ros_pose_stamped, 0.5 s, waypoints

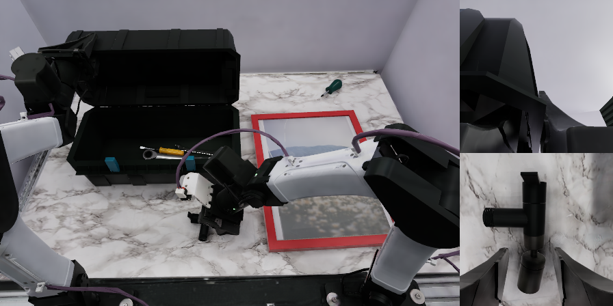R 186 21 29, 7 56 -83, 99 -13 -1, 50. L 506 305 318, 99 -2 16, -16 0 99, 17. Camera -115 0 707, 60 -1 -80, -3 -100 -1
right_pose: {position: {x: 0.1858, y: 0.0208, z: 0.0293}, orientation: {x: -0.719, y: -0.630, z: -0.219, w: 0.196}}
right_gripper: {position: 0.0499}
left_pose: {position: {x: 0.5056, y: 0.3045, z: 0.3177}, orientation: {x: 0.464, y: 0.455, z: 0.532, w: 0.543}}
left_gripper: {position: 0.0173}

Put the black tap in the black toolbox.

right_pose: {position: {x: 0.1877, y: 0.0188, z: 0.0197}, orientation: {x: -0.720, y: -0.632, z: -0.212, w: 0.191}}
right_gripper: {position: 0.0497}
left_gripper: {position: 0.0110}
